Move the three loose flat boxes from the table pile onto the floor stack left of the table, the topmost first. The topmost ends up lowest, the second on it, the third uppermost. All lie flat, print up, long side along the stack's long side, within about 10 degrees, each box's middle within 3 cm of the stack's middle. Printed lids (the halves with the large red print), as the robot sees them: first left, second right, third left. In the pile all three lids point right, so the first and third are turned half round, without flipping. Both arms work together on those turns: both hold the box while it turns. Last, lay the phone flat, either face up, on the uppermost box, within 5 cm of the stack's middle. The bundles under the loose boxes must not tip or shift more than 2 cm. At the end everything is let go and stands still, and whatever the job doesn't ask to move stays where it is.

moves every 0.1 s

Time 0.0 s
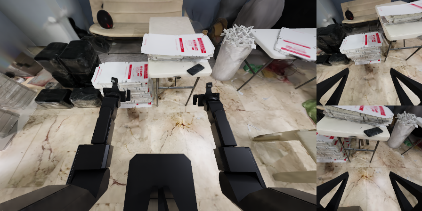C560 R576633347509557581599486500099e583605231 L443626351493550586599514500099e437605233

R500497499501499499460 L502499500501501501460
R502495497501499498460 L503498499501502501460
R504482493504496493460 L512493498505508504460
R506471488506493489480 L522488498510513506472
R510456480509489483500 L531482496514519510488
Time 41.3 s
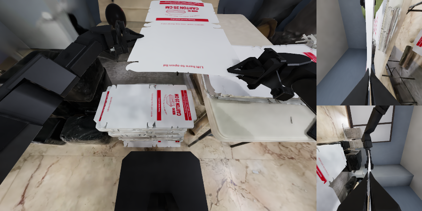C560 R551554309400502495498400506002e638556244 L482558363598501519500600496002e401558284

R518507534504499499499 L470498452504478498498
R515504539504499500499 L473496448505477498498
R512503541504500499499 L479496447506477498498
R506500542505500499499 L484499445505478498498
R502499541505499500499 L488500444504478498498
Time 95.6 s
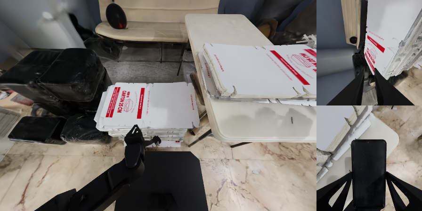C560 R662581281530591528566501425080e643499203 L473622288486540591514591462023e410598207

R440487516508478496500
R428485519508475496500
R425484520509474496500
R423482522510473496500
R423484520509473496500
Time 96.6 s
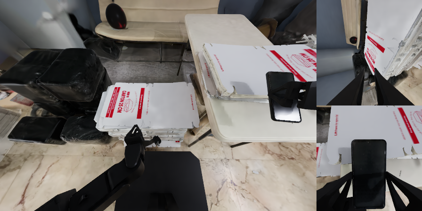C560 R597568299507577563600497492080e645509226 L473622288486540591514591462023e410598207

R419503523497482503500
R418504523496483503500
R421503524497484502500e465537602
R421506522496483501500e454526594
R427509522495485500500
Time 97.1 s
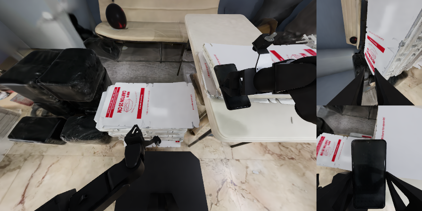C560 R559569310489581557598499519080e632527272 L473622288486540591514591462023e410598207

R429505526496486499500
R430503527497487499500
R433510526496489499500
R436516524495490499500e447517539
R444530523494493498500e452526529
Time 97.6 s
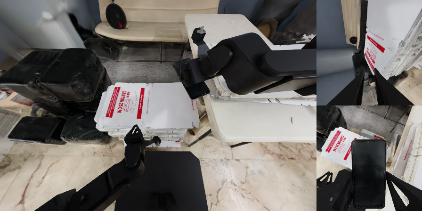C560 R527572322480585549591498541080e606530298 L473622288486540591514591462023e410598207

R449540523495496499500
R457554520494499499500
R461562518493501499500
R464569516492502498500
R464569516492501497500
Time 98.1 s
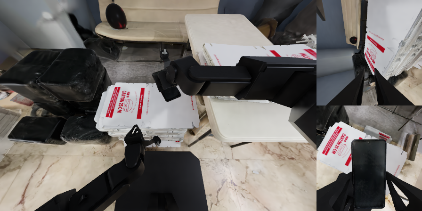C560 R506597333479588543590500544080e587548304 L473622288486540591514591462023e410598207

R464569515492501497500
R465570515493502497500
R467570512493502497500
R469569511493502497500e455539489
R476566510494502498500e459537486
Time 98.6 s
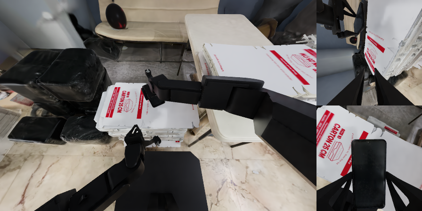C560 R490628340483592536589499546080e568564302 L473622288486540591514591462023e410598207

R481563510495504499500
R489554508496504499500
R491547506497504500500
R493538500497503501500
R493533495496502501500
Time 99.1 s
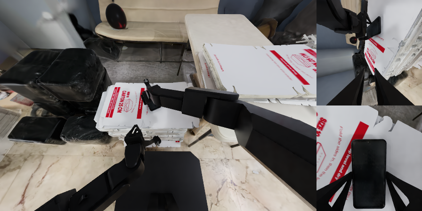C560 R487649346485592536590497544080e555573298 L473622288486540591514591462023e410598207

R494523493496501501500
R492515494497502501500
R491509494498501502500
R488507491497500502500
R489506490497500502500
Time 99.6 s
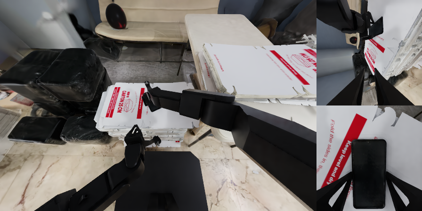C560 R488653347486592536590497543080e553574297 L473622288486540591514591462023e410598207

R489505490497501502500
R489505490497500503500
R489505490497500503500
R492504492
R495503495
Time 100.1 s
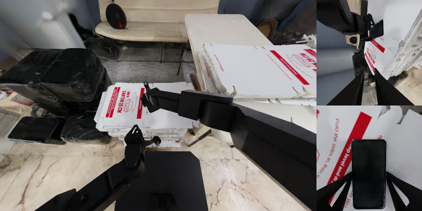C560 R485654345485593534590499543080e552575296 L473622288486540591514591462023e410598207

R498503497
R500503498
R500503498
R500503498
R500503498
R500503498
R500502498
R500502498500500500520
R500502498500500500520
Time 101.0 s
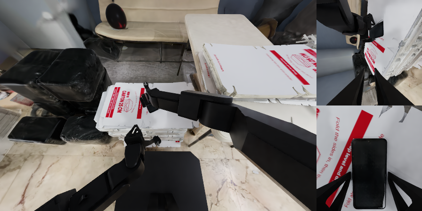C560 R485655344484593533590500543092e552575296 L473622288486540591514591462023e410598207

R501496499500500499513
R503490502
R505476502
R506462501
R512447500504498501500
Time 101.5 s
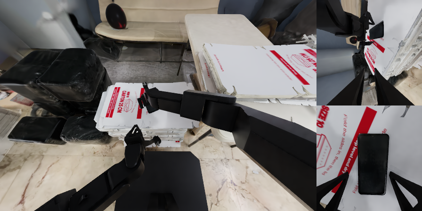C560 R485647339485594529591502541099e556574297 L473622288486540591514591462023e410598207

R517439498505498501500
R521436487506497501500
R523437476505496500500
R521445474504495501500e536483504
R519451479505496501500e530484503
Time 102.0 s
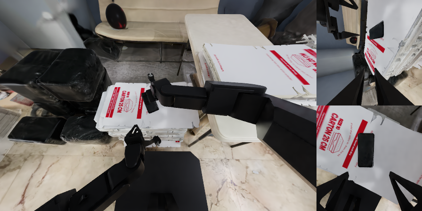C560 R496622329485594530591501542099e573566300 L473622288486540591514591462023e410598207

R513468486503498501500
R508476498505498501500
R506487504504499499500
R507493505503499499500
R507495507503500499500
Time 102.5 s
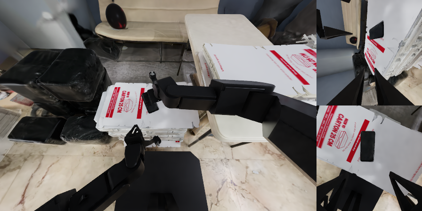C560 R497616325483594530590503543099e577564300 L473622288486540591514591462023e410598207

R507494507503500499500
R507494507503500499500
R507494507503500499500
R505496506503500499500
R502499503
hold
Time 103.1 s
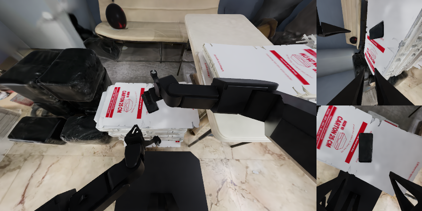C560 R499615326483593532590501543099e578563301 L473622288486540591514591462023e410598207

hold
hold
hold
hold
hold
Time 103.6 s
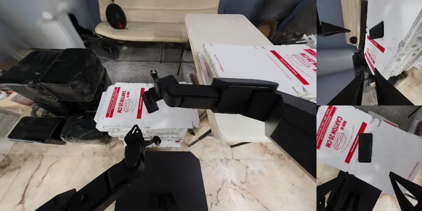C560 R499615326484593533590501543099e578563301 L473622288486540591514591462023e410598207

hold
hold
hold
hold
hold
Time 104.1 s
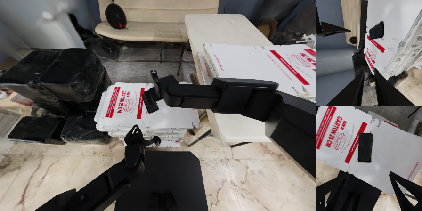C560 R499615326484593533590501543099e578563301 L473622288486540591514591462023e410598207

hold
hold
hold
hold
hold
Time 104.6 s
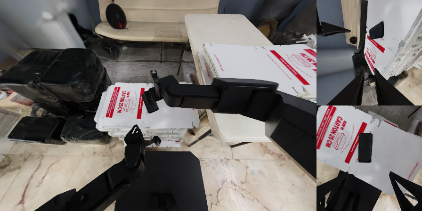C560 R499615326484593533590501543099e578563301 L473622288486540591514591462023e410598207

done
